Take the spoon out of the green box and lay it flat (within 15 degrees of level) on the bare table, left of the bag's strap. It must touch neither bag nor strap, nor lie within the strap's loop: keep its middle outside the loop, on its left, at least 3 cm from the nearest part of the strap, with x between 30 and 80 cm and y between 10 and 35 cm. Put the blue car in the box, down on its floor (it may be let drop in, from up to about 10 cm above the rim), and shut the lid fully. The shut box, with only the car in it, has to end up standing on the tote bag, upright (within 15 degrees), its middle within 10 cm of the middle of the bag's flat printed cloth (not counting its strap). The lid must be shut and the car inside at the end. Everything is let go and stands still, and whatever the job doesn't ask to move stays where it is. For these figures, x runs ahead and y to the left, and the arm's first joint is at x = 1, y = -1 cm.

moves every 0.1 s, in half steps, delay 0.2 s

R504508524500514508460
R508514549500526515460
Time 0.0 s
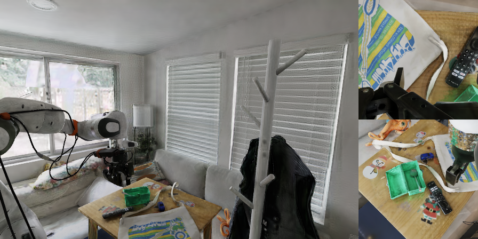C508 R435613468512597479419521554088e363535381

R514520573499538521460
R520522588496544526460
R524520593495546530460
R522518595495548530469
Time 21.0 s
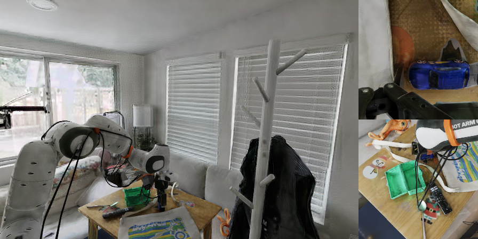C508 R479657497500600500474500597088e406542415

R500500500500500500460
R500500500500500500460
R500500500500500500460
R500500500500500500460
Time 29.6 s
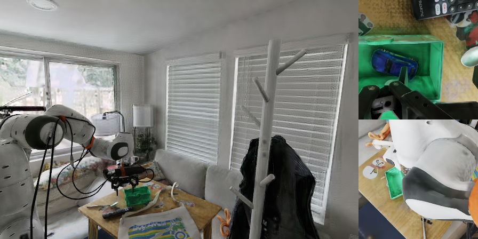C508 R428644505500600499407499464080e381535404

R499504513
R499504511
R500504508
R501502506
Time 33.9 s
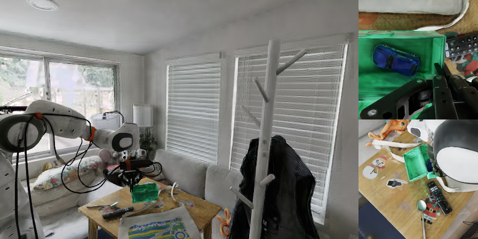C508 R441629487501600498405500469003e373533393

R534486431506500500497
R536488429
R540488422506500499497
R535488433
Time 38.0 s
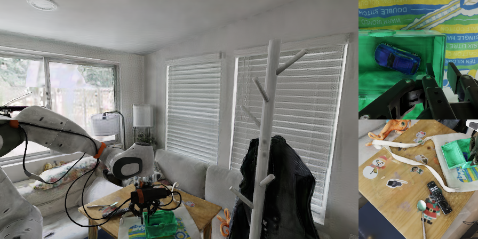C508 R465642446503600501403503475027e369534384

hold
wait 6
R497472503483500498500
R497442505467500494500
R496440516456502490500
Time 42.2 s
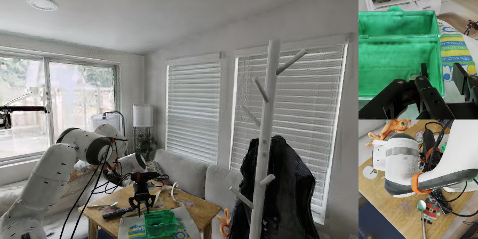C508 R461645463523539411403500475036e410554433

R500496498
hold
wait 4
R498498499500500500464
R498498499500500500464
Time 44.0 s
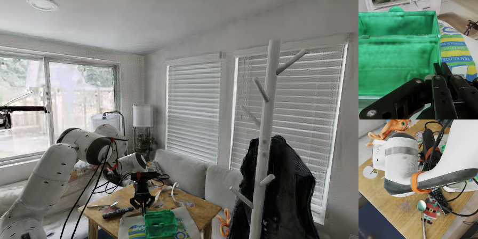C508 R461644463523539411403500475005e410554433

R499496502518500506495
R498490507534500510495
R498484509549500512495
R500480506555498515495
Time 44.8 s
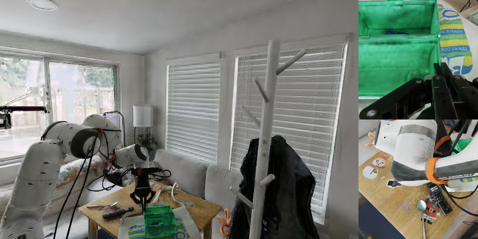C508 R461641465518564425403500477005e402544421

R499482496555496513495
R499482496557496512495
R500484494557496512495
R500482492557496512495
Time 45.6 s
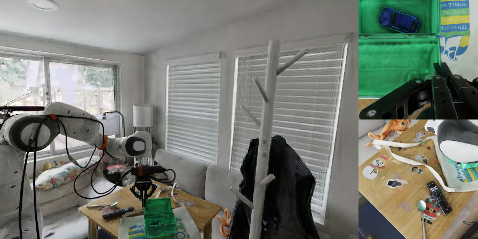C508 R461634464506596472403499476005e380534398

R503486489555498513495
R503486489555498513495
R505488488554498511495
R505488488554498511495
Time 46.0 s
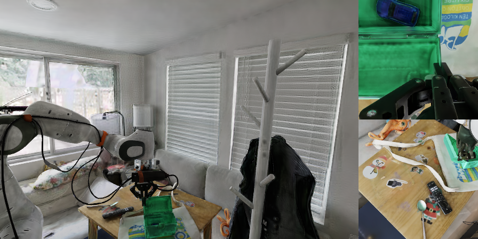C508 R461631462498600500403499476005e372534390

R505490488554498511495
R505490488554498511495
R505492488554498511495
R507492488554498511495
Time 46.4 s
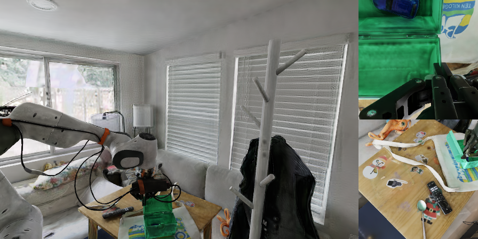C508 R462629460490594531403498476005e367534382

R507494488554498511495
R507494488554498511495
R507494488554498511495
R507494486552498511495
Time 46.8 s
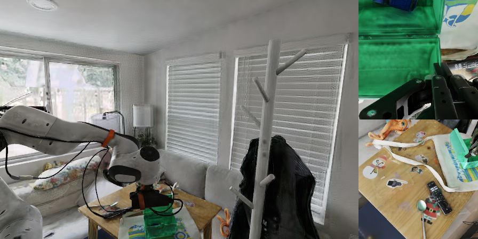C508 R462628457485583554403499476005e367535377

R509496485552498511495
R513496484552496511495
R519498485552496511495
R525502483552498511495
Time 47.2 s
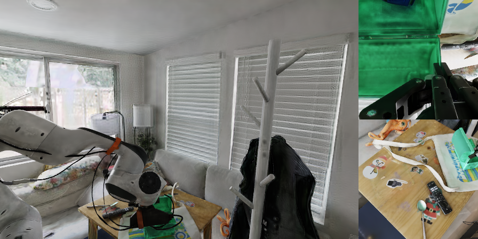C508 R461627454481563575403499476005e369535374

R526506489535498508495
R529510491533498506495
R527508491533498506495
R529506491531498507495
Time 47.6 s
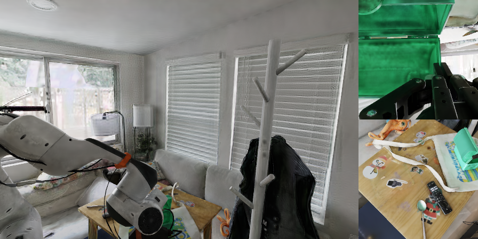C508 R461627452478541588403499476005e376535374

R533510485533498506495
R535512485534498506495
R537514484530498505495
R536516489517498502495
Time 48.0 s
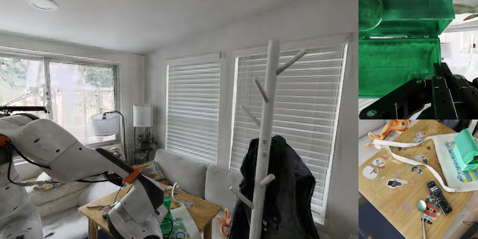C508 R460626451476522595403499476005e384534378

R535516493506496500495
R532512494
R530506495
R528504495
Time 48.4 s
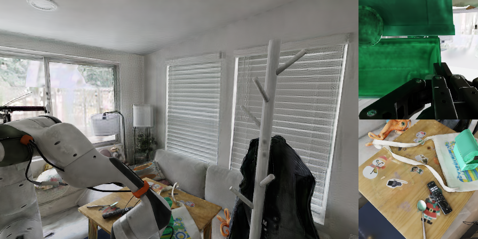C508 R461628450476511596403499476005e393535384

R526502496
R522504497
R514506498
R508506498
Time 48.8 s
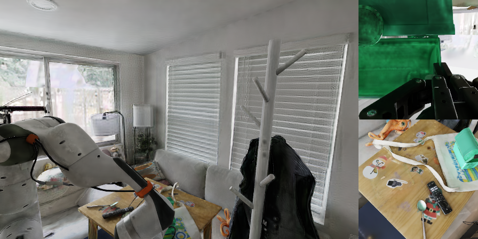C508 R463627449475511596403499475005e396535386

R502504500
hold
hold
R498496499
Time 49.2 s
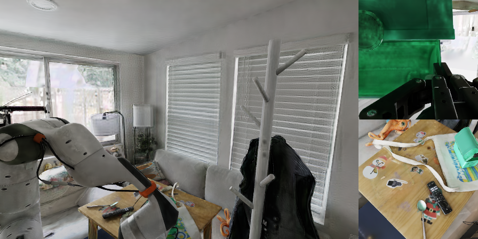C508 R465629449474512596403500474005e398536387

R498496499
R496496501
R496496501
R496496501
R496496501
R496496501
R496496499500500500540
R498496499500500500540
R502508483491500496540
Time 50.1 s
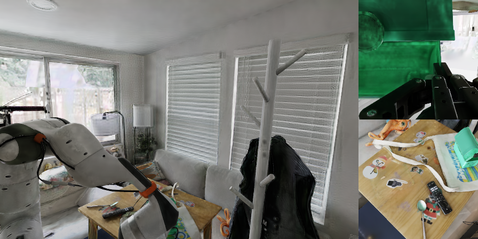C508 R465629449474512596403500474006e398536387

R508520465482500494540
R512532450471500493531
R518536440467502492522
R522530432465502492513
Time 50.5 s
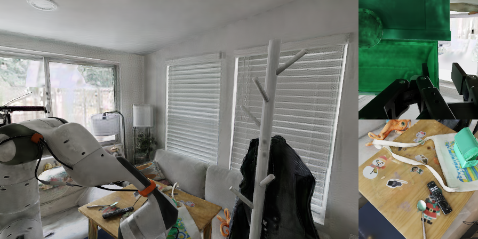C508 R465629447475515596403501474038e397536386

R525522428467502492500
R530502422467500494500
R530490422470500495500
R527486437477502498500
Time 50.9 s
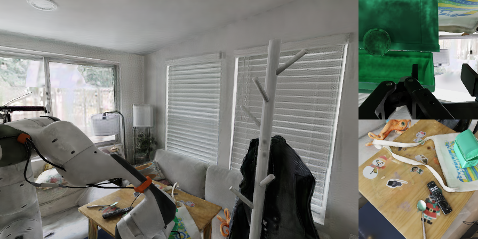C508 R467633438476529593403503474055e393535383

R527458437477502498500
R525436436475502498500
R520446449479502499500
R516462465485502500500
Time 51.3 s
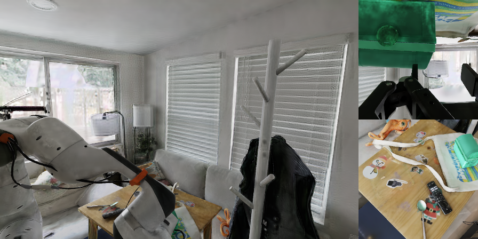C508 R470629429477538589404503474055e388535379

R508486482490502501500
R503506489490500502500
R504514493491500504500
R504514493491500504500
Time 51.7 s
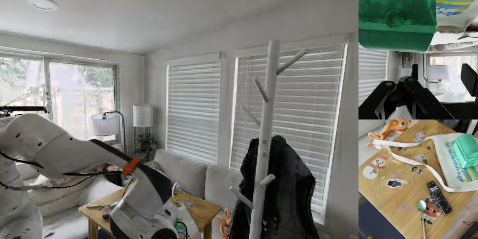C508 R472621425478542588403505474055e383535375

R505512495491500504500
R507510496492502502500
R507506496
R507504496
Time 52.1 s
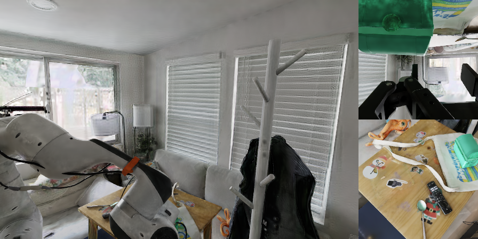C508 R472623424478544587403502474055e383535375

R503502497
hold
hold
hold
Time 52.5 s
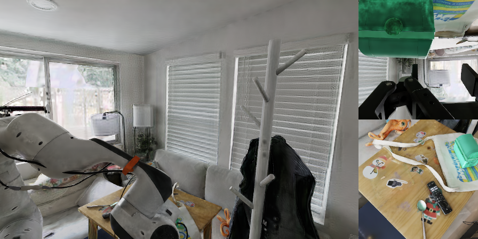C508 R473623424478545586403501475055e383535376

hold
hold
hold
hold
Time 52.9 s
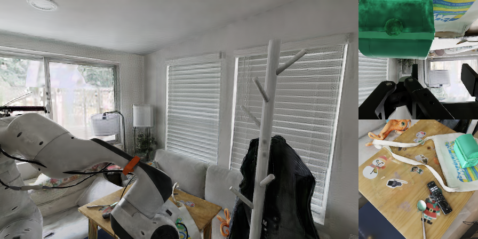C508 R473623424478546586403501475055e383535376

hold
hold
hold
hold
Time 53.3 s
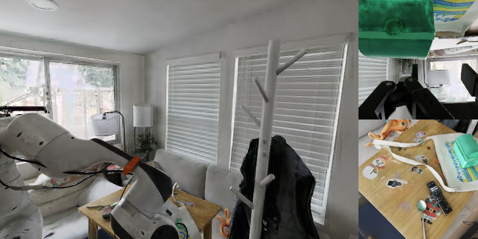C508 R473623424478546586403501475055e383535376

hold
hold
hold
hold
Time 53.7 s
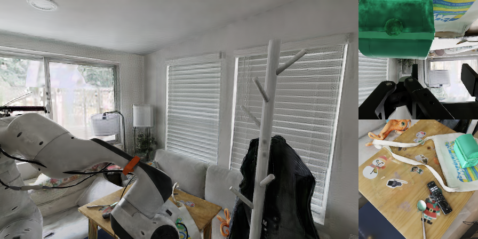C508 R473623424478546586403501475055e383535376

done
